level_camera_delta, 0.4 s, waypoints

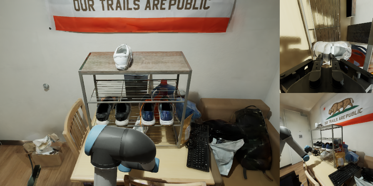R -40 957 922, 11 66 74, 10 -75 65, 18. Camera 1090, 0 54 84, 100 0 0

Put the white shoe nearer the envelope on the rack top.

R500496493500500500482
